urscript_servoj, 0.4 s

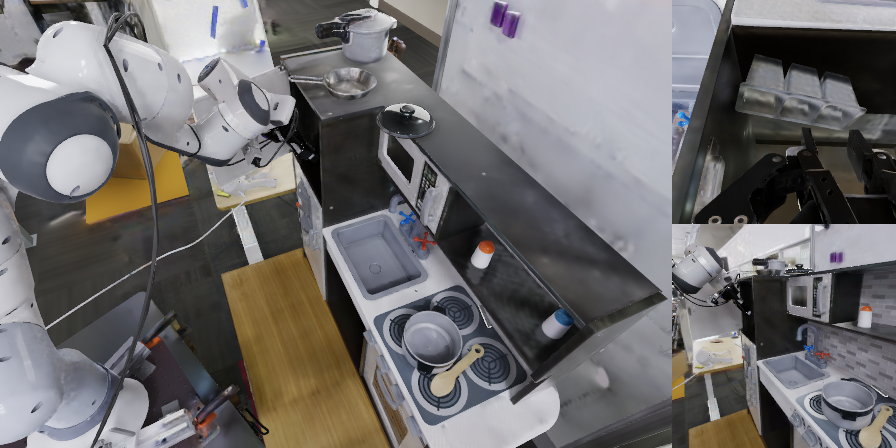R joints -3 22 19 -111 -60 148 84, 705 141 192, 56 -23 -80, 38 92 0, 31. Camera 189 -473 816, 46 47 -75, 71 -70 0
servoj([-0.0530, 0.3775, 0.3309, -1.9309, -1.0523, 2.5850, 1.4608])
rq_move(166)

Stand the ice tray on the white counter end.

servoj([-0.0400, 0.3840, 0.3173, -1.9177, -1.0632, 2.5903, 1.4752])
rq_move(167)
